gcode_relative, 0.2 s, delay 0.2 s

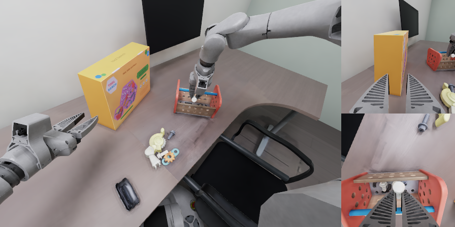R 579 -266 139, 23 -8 -97, 35 94 1, 13. L 417 211 216, 87 -34 -35, -37 -93 0, 46. Base. Head -12 48. Camera 48 11 625, 65 -19 -74, -19 -98 9

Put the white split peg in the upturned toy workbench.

T1 G91 G1 X12.5 Y-3.3 Z-20.5 A-0.4 B-1.9 C0.6 S6.9
T2 G91 G1 X0.0 Y0.0 Z0.0 A0.0 B0.0 C0.0 S48.1
